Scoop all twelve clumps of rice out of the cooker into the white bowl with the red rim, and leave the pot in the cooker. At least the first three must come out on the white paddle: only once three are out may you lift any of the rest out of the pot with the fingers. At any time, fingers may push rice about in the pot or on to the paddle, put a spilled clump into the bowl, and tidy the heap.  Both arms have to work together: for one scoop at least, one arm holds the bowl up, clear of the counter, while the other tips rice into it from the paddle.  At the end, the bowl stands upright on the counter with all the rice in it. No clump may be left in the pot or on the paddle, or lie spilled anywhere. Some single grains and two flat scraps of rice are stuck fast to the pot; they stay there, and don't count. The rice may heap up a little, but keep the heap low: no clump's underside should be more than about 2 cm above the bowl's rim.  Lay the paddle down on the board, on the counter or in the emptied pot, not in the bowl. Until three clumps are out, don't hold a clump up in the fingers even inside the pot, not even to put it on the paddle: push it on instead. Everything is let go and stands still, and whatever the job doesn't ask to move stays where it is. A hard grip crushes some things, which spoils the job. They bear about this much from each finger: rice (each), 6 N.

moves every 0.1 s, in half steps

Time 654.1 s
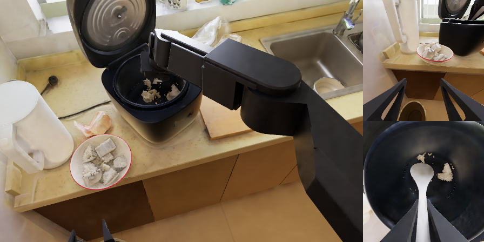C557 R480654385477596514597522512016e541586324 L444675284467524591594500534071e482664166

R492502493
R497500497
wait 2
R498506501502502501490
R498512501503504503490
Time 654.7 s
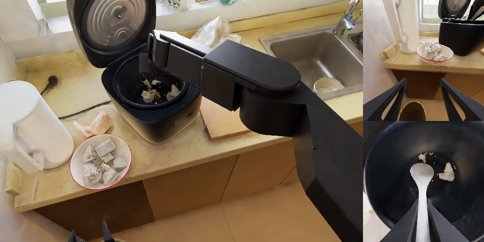C557 R479654385476596515597522511016e541587324 L444675284467524591594500534071e482664166

R496516499503504503490
R499518498503504503490
R501516498
R501516496502500501490
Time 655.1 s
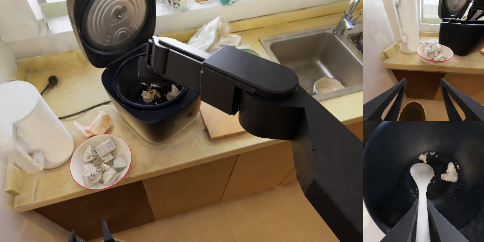C557 R478657384475595518597524510016e541589324 L444675284467524591594500534071e482664166

R506516502
R504516501
R505516504
R507510504
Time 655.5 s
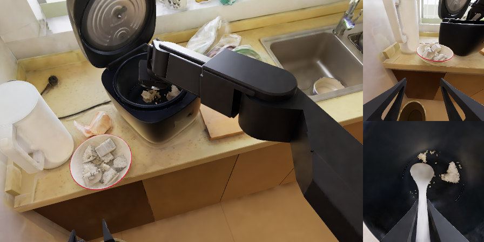C557 R478660384475595518597524510016e541591324 L444675284467524591594500534071e482664166

R505504504
R503500503
R503500503
hold
R503500503
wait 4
R504500499498500499490
R506500495496500501490
R508500494494500500490
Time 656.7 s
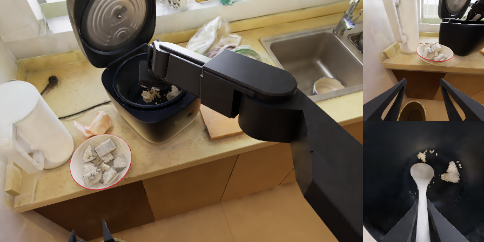C557 R478660384475595518597524510016e541591324 L444675284467524591594500534071e482664166

R510498493492498500490
R512494495492498500490
R511492497494498500490
R509488496494498500490
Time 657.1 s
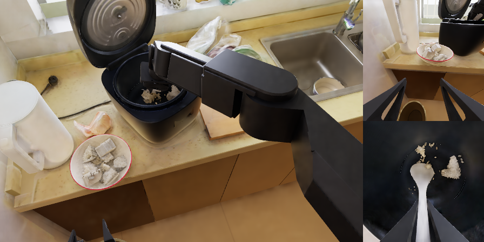C557 R479661381475596511597524510016e542591324 L444675284467524591594500534071e482664166

R507488496494498498490
R507486496494498498490
R505482497494498498490
R503482503
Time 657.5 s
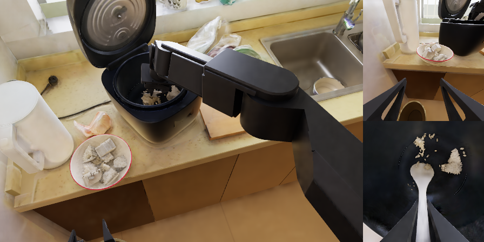C557 R479661379476597505597523510016e542591325 L444675284467524591594500534071e482664166

R502482507
R504482509
R500482508
R500482506
R502482509
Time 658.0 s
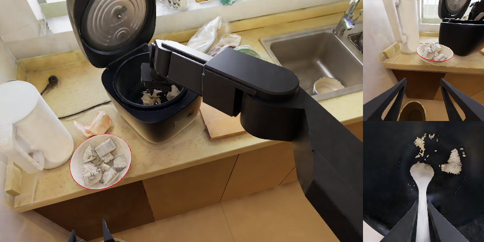C557 R480660379476597505597523510016e542590325 L444675284467524591594500534071e482664166

R500486506
R501492504
hold
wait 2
R501498496496502499490
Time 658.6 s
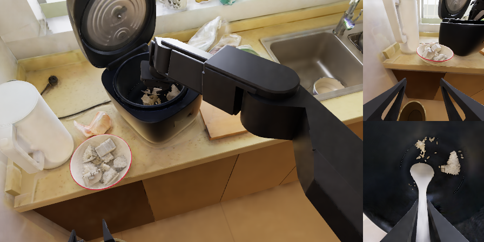C557 R480659379476597505597523510016e542589325 L444675284467524591594500534071e482664166

R500496492494506500490
R500494494493508502490
R495492490491504504490
R493492488491504504490
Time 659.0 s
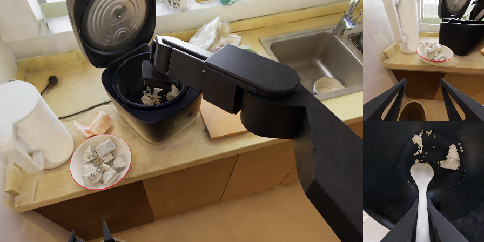C557 R480659378476597501597524506016e542589325 L444675284467524591594500534071e482664166

R495492490493508504490
R493492488493504504490
R495492488493502504490
R494494486494504505490
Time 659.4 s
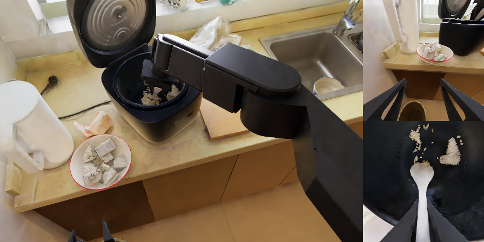C557 R481658377475597497597525500016e542588325 L444675284467524591594500534071e482664166

R494496484497504503490
R498498487
R496500484499500504490e525516507
R497502482501504504490e529518508
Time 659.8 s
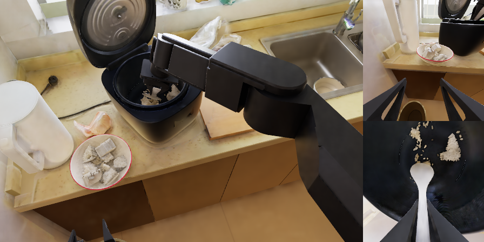C557 R480655375474596499596526496016e545588326 L444675284467524591594500534071e482664166

R495508480
R500520479
R499518487
R503518490
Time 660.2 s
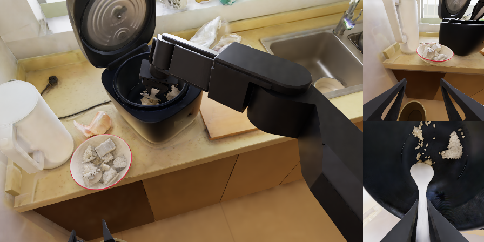C557 R479655373473596499596527497016e547589326 L444675284467524591594500534071e482664166

R504518493
R504518493
R504514495
R501508496
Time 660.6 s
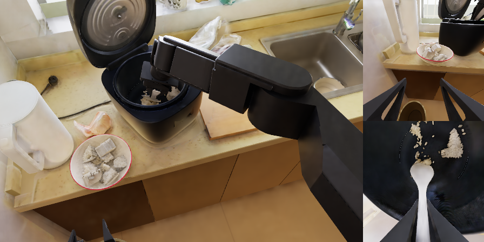C557 R480656373472596498596528496016e548590327 L444675284467524591594500534071e482664166

R499506496
R499504498
R499504498
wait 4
R501500496497500497490
R502500492493498496490
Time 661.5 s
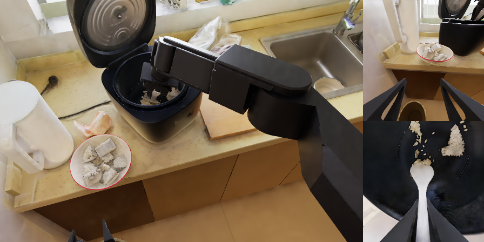C557 R480657372473596495596527496016e548590327 L444675284467524591594500534071e482664166

R500496492495498496490
R497492495497498495490
R493490496
R489488501
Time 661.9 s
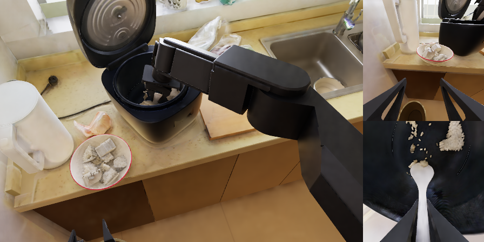C557 R481658370475596491597525495016e547590326 L444675284467524591594500534071e482664166

R491486504
R491486504
R491486504
R491486504
R491488502
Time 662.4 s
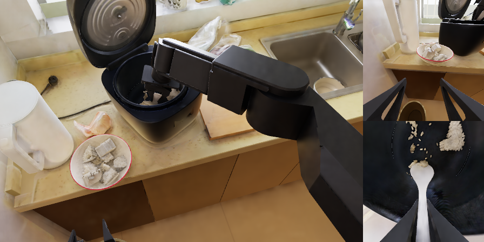C557 R481658370475597492597524495016e546590326 L444675284467524591594500534071e482664166

R491488502
R493488502
R499490504
R503494505
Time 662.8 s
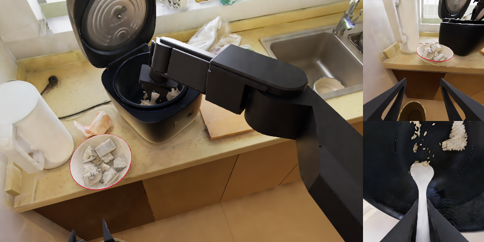C557 R480657370475597492597525496016e545589326 L444675284467524591594500534071e482664166

R503496503
R503498503
R503498503
R505500504
hold
hold
R503500503
R503500503
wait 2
R500494500504502499490
R499488498509504498490
R495468494509494496490
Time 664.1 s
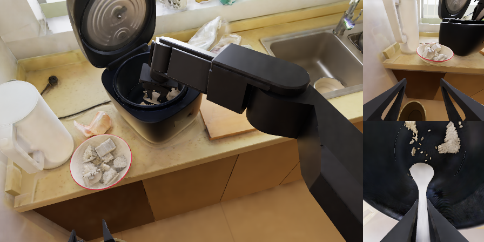C557 R480656370477597496597523495016e547588326 L444675284467524591594500534071e482664166

R493452494510484495490
R507452483518472489490
R522464467523466486490
R533478451523462484490
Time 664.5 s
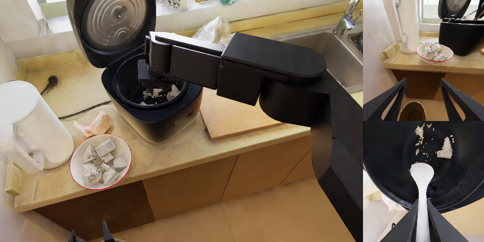C557 R483647368485599506598514514016e552581328 L444675284467524591594500534071e482664166

R528478446525458484490
R522464452509456484490
R523456463490456483490
R517470492495478488490e509468498
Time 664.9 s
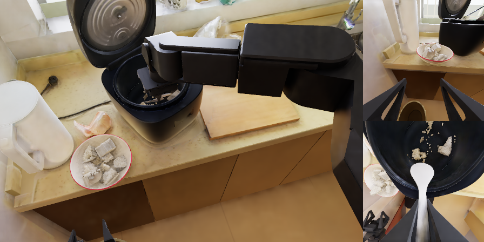C557 R488640360494600507591503542016e558573328 L444675284467524591594500534071e482664166

R512490508
R503510497
R498512493
R498512493
R498512493
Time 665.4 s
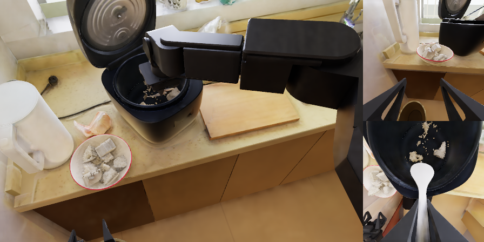C557 R489639361495600508591501542016e558572328 L444675284467524591594500534071e482664166

R500510494
R499508496
hold
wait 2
R492508506504476495490
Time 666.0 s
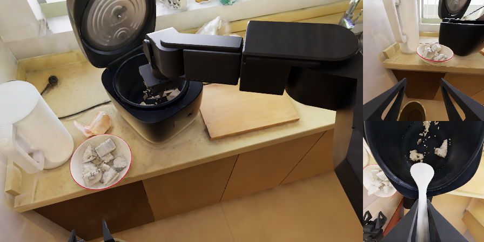C557 R488640360494600507589502546016e558573328 L444675284467524591594500534071e482664166

R483512516506452487490
R490514526509458484490
R485506525510468486490
R482502520509468490490
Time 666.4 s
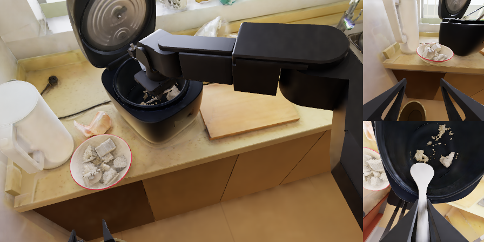C557 R486643363500600508570494571016e554573328 L444675284467524591594500534071e482664166

R484502520509468490490e462480487
R485500523509470490490e460480486
R484492527512470489490
R479486529513470491490
